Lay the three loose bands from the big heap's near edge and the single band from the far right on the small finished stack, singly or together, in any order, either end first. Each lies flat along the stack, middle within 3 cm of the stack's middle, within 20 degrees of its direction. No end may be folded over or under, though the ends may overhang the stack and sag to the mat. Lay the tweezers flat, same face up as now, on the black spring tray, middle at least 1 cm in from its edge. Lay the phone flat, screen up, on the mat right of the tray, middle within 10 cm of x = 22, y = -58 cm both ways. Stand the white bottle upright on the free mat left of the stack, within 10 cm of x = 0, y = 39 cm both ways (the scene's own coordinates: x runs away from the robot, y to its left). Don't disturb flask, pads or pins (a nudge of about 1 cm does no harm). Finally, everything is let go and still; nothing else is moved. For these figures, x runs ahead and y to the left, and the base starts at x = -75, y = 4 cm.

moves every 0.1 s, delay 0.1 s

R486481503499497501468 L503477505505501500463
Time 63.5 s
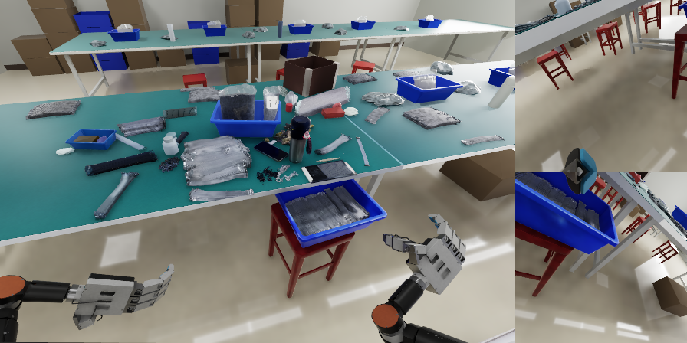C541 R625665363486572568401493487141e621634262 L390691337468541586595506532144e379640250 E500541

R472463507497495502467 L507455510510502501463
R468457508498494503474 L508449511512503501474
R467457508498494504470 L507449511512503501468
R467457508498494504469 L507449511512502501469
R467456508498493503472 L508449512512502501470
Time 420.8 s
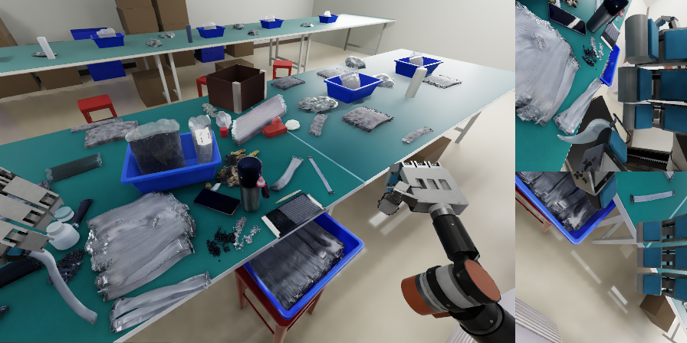C541 R596624360505599515433514427041e630636257 L400595304539591512590459515000e321581270 E500541

hold
hold
hold
hold
hold
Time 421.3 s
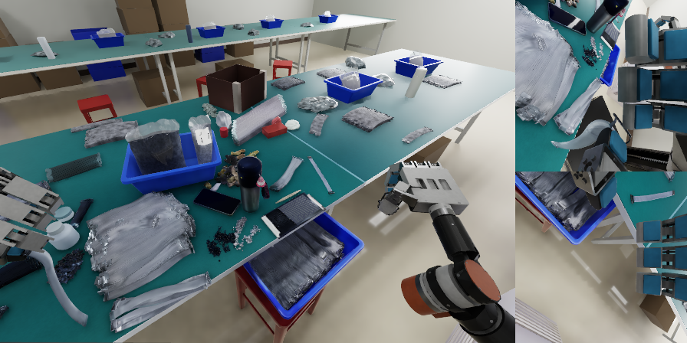C541 R596624360505599515433514427041e630636257 L400595304539591512590459515000e321581270 E500541

hold
hold
hold
hold
hold
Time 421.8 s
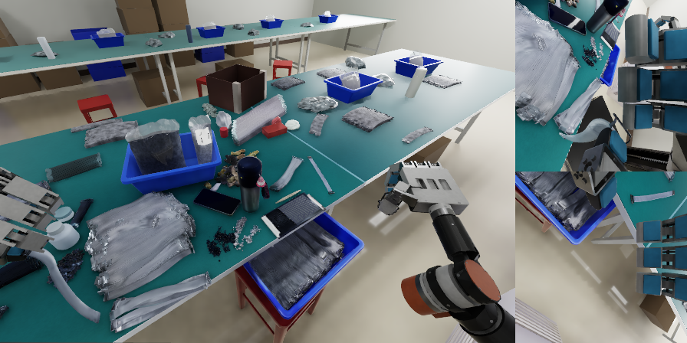C541 R596624360505599515433514427041e630636257 L400595304539591512590459515000e321581270 E500541

hold
hold
hold
hold
hold
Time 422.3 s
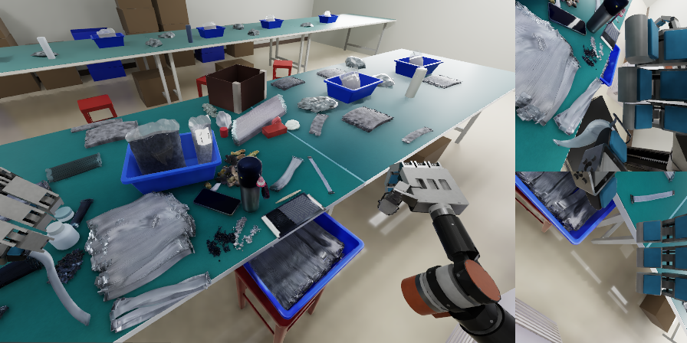C541 R596624360505599515433514427041e630636257 L400595304539591512590459515000e321581270 E500541

hold
hold
hold
hold
hold
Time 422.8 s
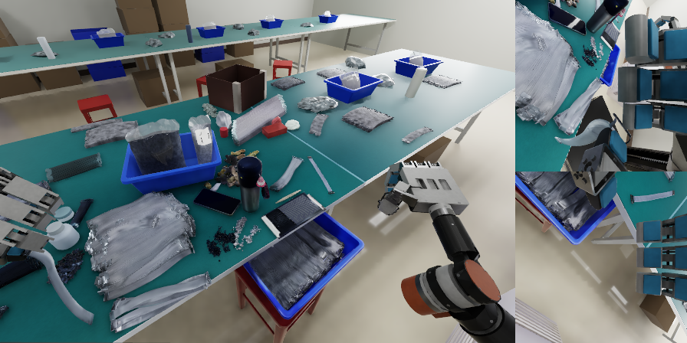C541 R596624360505599515433514427041e630636257 L400595304539591512590459515000e321581270 E500541

hold
hold
hold
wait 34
L500506503500501501500
L501511505500501503500
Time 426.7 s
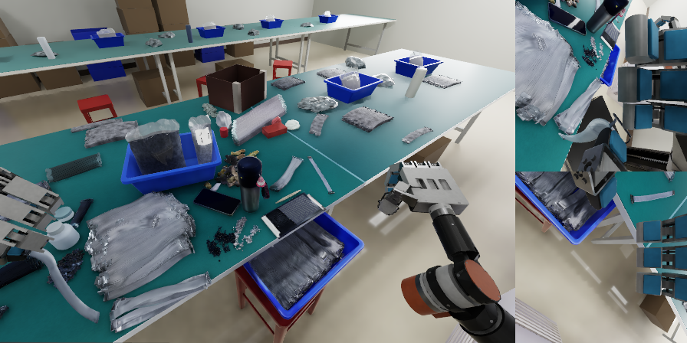C541 R596624360505599515433514427041e630636257 L400595305539591512590460515000e321582270 E500541

L502512505499500503500
L502513505499500503500
L502509504
L506505503500500501500
L510506502
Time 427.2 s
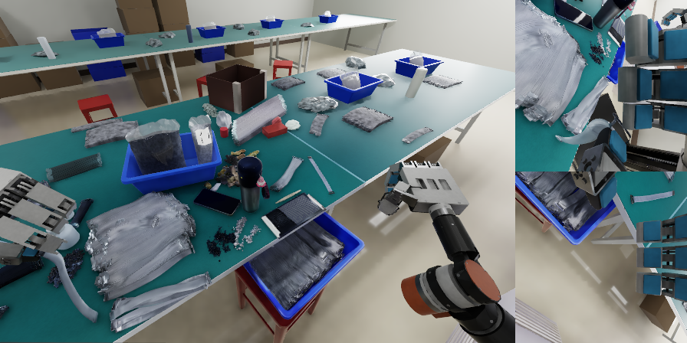C541 R596624360505599515433514427041e630636257 L402601307535593511592464515000e324585273 E500541

L512506502500500502500
L513506503
L513506503500500502500
L512506503
L509504502
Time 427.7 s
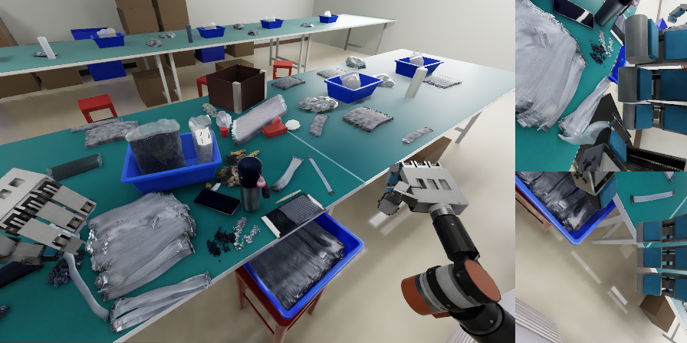C541 R596624360505599515433514427041e630636257 L408604309532594511593467515000e326587276 E500541

L510504502499501501500
L512506502
L513506503500500501500
L512506503500500502500
L512506502
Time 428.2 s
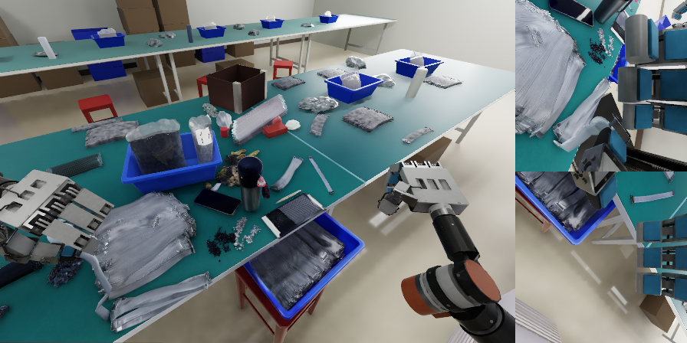C541 R596624360505599515433514427041e630636257 L414607310529595510594469515000e329589279 E500541

L513505502500500502500
L510504502
L510505502
L511507503499500502500
L512507503
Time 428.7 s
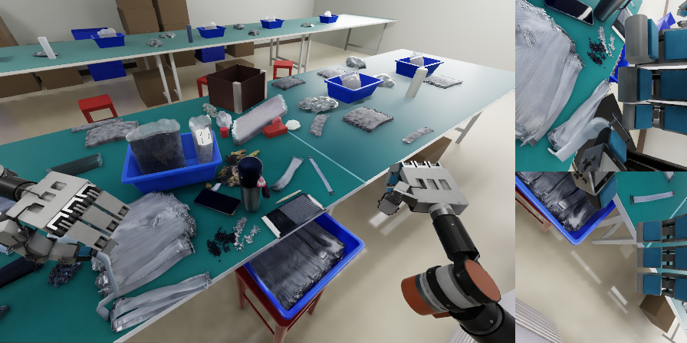C541 R596624360505599515433514427041e630636257 L420610311527596509595472515000e332591281 E500541

L512507503500500502500
L512507502
L512507502500500501500
L510506502500500502500
L510506502
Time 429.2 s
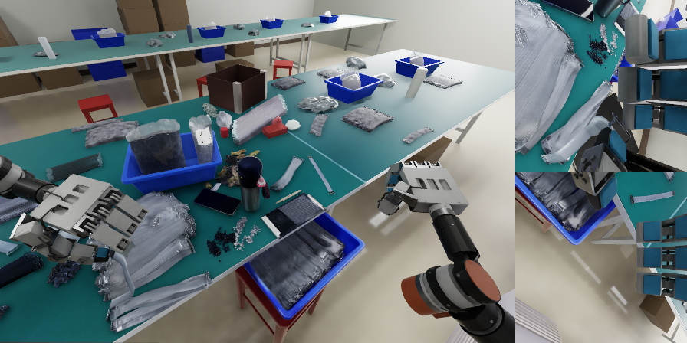C541 R596624360505599515433514427041e630636257 L426613313523597509596476516000e336594284 E500541

L511507502499501502500
L511508502
L511507503500500502500e506499506
L511507502e506499506
L511508502500500502500
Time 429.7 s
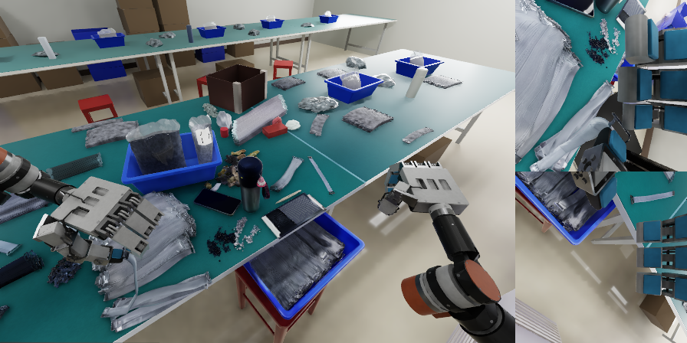C541 R596624360505599515433514427041e630636257 L432617314520598508597479515000e340595288 E500541

L510507502
L509507502499500502500
L510508502499500503500
L511509502
L510509502500500502500
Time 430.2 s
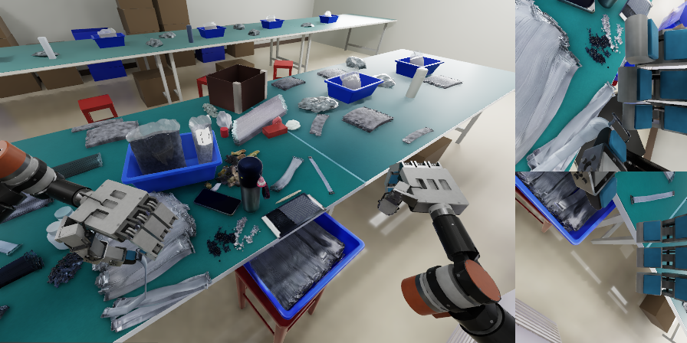C541 R596624360505599515433514427041e630636257 L437621315516599507597483516000e344596290 E500541

L510509502499500503500
L510509502
L509507502500500502500
L509508502499500503500
L509509502
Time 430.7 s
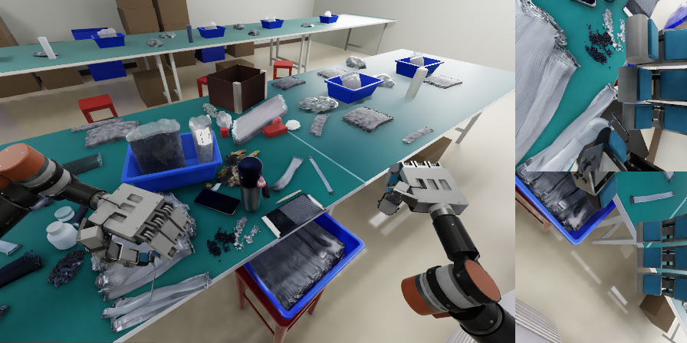C541 R596624360505599515433514427041e630636257 L442626317511599506598488516000e349598293 E500541

L510510502500500502500
L510510502500500503500
L510509502499501503500
L510509502
L509508501500500502500
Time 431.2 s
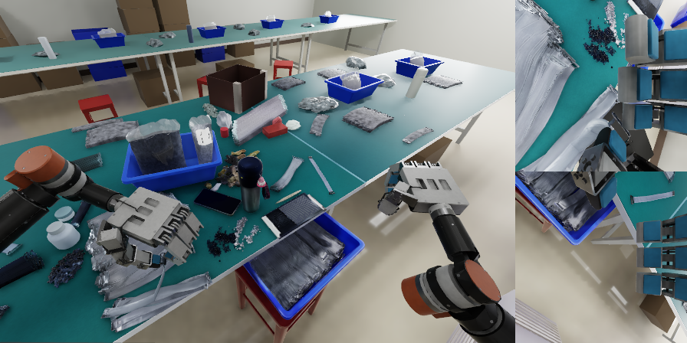C541 R596624360505599515433514427041e630636257 L447631318507600505598493516000e355599295 E500541

L508509501
L508510502500500502500
L509510502499500503500
L509510502
L509511501499500502500
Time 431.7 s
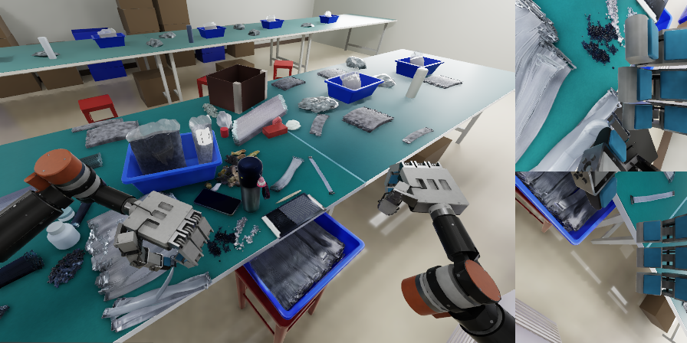C541 R596624360505599515433514427041e630636257 L452636319502600504599497516000e360601297 E500541

L509511501
L508508502500500502500
L507509501
L507511501500500502500
L508511501
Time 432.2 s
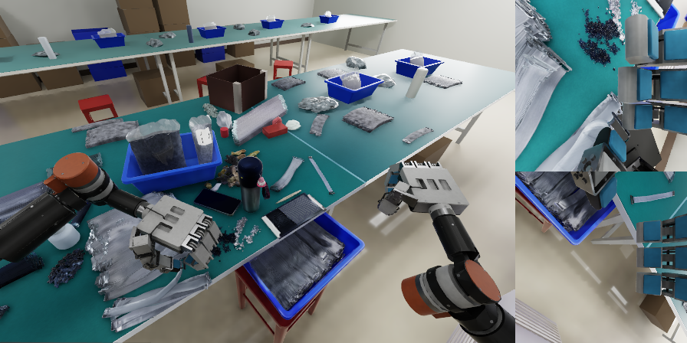C541 R596624360505599515433514427041e630636257 L456642320499600504599501516000e365602298 E500541

L508511502499501502500
L508511501
L508510501500500501500
L506509501
L504505500500500501500
